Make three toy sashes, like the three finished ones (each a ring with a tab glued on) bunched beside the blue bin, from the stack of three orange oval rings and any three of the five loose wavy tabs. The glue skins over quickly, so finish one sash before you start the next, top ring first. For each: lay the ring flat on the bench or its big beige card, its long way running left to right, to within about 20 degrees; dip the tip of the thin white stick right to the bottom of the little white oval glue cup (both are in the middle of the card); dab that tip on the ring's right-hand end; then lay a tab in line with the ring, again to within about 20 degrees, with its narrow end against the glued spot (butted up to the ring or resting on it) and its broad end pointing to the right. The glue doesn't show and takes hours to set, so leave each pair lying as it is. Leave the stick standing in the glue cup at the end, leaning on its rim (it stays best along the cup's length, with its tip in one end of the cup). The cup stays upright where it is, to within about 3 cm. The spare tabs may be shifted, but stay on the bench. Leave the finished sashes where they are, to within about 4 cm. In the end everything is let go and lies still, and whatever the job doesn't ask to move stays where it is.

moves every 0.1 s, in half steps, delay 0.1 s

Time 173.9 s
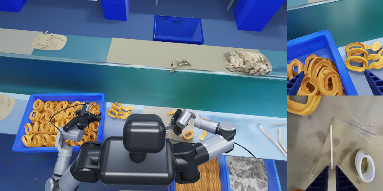C562 R563816335486599496475500597014e611707299 L418764360523558578595504469104e396739244

R501514497
R501510497
R500506500e496494510
R499506498e496492512
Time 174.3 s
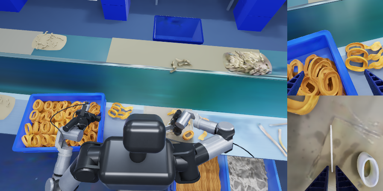C562 R563818335486599496476500597014e610709300 L418764360523558578595504469104e396739244

R499504498
R499504498
R499504498
R499504498
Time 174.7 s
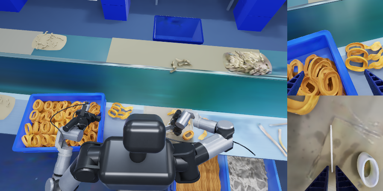C562 R563818335486599496476500597014e610707301 L418764360523558578595504469104e396739244

R499504498
R499504498
R499504498
R499504498
R499502498
R499500498
R499500498500500500487
R499502498500500500487
R500500500
hold
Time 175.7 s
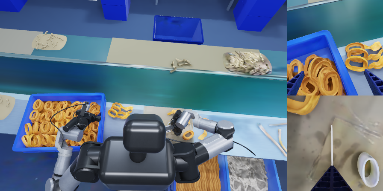C562 R563818335486599496476500597001e610707301 L418764360523558578595504469104e396739244

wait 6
R500468500
R500436500
R501424519503496492500
R506428530505494485500
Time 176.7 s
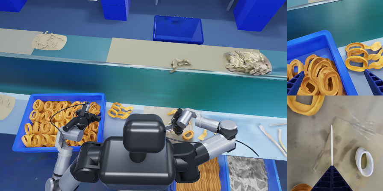C562 R564810334487599496476501597001e611703301 L418764360523558578595504469104e396739244

R511440547512492471500
R517450558517488456500
R513472557519484447500
R515490559522484442500
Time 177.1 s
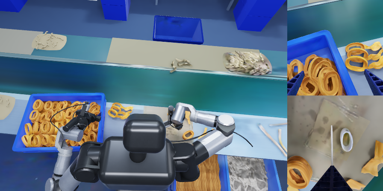C562 R568799344513599505470499595001e606701309 L418764360523558578595504469104e396739244

R512498545517486452500
R510498535513488462500
R508500519506494478500
R502500506501500493500
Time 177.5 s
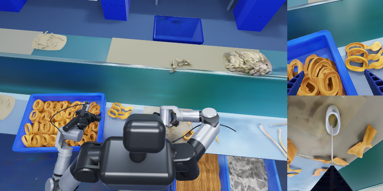C562 R571798353542589518460500592001e594709320 L418764360523558578595504469104e396739244

R503498503
hold
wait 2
R496518502501498502500
R494536502501496502500
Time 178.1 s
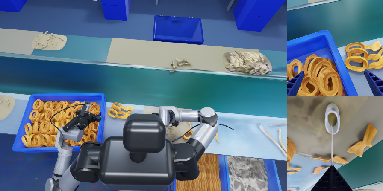C562 R571799354544588519460500592001e592710321 L418764360523558578595504469104e396739244

R496542495
R496536495
R498528496e488504507
R500524496e489500509
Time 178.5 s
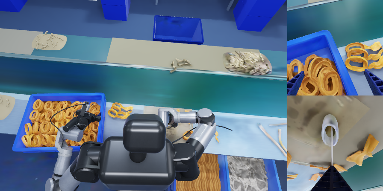C562 R570806353543588520459499591001e590713321 L418764360523558578595504469104e396739244

R501510502
R500504500
hold
hold
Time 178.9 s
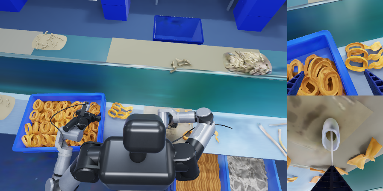C562 R570808353543588520459500591001e590712322 L418764360523558578595504469104e396739244

R502468499
R504434500
R492442481500502500500
R479468454501506502500
R469490420499510503500
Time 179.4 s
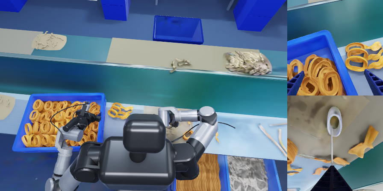C562 R570798350544588519461500592001e591708322 L418764360523558578595504469104e396739244

R465498398497514503500e479508513
R461502388495514504500e470510517
R465498393499512503500
R470510411497510503500
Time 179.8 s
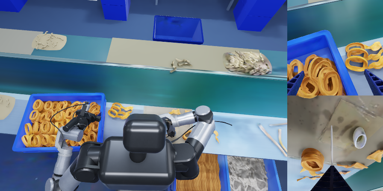C562 R563797330543589513473499596001e587711324 L418764360523558578595504469104e396739244

R477522427496508502500
R489530463e469508515
R497538486e473490519
R504528505
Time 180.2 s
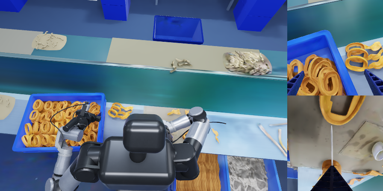C562 R558802318543590510478500597001e582717325 L418764360523558578595504469104e396739244

R503520501
R500510500
R499506498e495494504
Re496492506
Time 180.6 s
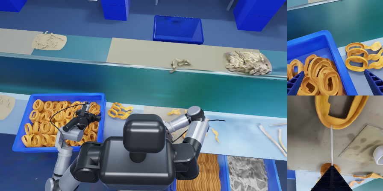C562 R559805318544589510477500597001e580716326 L418764360523558578595504469104e396739244

hold
hold
hold
R497478499
R499456498
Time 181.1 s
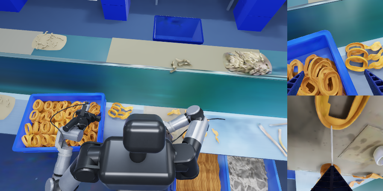C562 R559805318543590510477500597001e580714327 L418764360523558578595504469104e396739244

R510456530502496499500
R518466555501492497500e508440514
R528480586504488494500e509440511
R540492609505482491500
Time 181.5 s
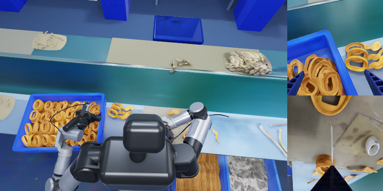C562 R561798325543589511473501596001e582707328 L418764360523558578595504469104e396739244

R544498614505484491500
R543496612505486491500
R536498593505488491500
R529502572504492494500e513510490
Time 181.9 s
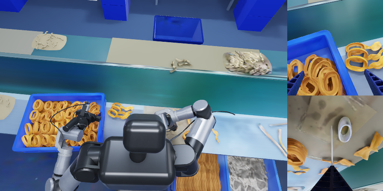C562 R568798347546587519461501592001e585700328 L418764360523558578595504469104e396739244

R516516534e511528489
R507528506
R498536496
R497538497499500503500
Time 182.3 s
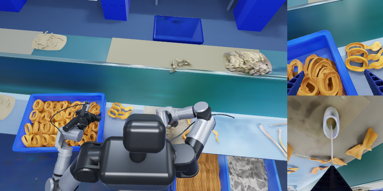C562 R570802354547586521458500591001e586704327 L418764360523558578595504469104e396739244

R496530495
R498520494497500503500e508524488
R499510498499500503520e512520487
R504502498500502500520
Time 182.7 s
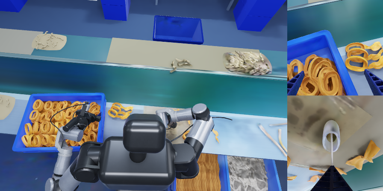C562 R569808353544587521457500590004e585708326 L418764360523558578595504469104e396739244

R503498501499502498513
R504498500
R503498501
R503498501
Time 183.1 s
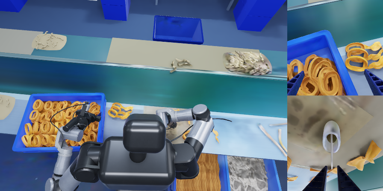C562 R569808353545587520458501591020e586709326 L418764360523558578595504469104e396739244

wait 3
R501484502
R501468502
R491476521498506512500
R483492537494512522500
R477496566492522533523
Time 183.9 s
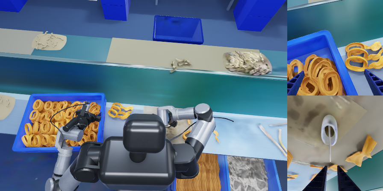C562 R568804355541590516461501592020e587706326 L418764360523558578595504469104e396739244

R473498582489528541523
R480510577493526535512
R486526562494522528500
R492524527495512515500
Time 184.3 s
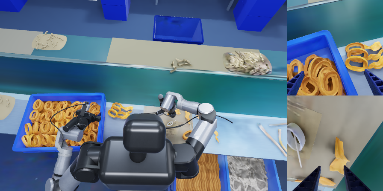C562 R563806369518598504476500597042e589704325 L418764360523558578595504469104e396739244

R503506512502506504500
hold
hold
hold
